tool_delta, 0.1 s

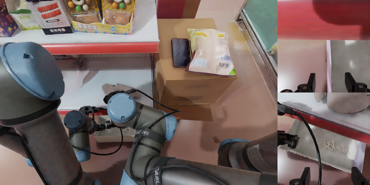R -78 676 248, -9 97 24, 94 0 35, 67. L -247 879 280, 3 98 21, 100 -4 3, 51. Camera 945, -1 86 51, 100 1 0

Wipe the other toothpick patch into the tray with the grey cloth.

R500500500500500500499 L502501484500500500499
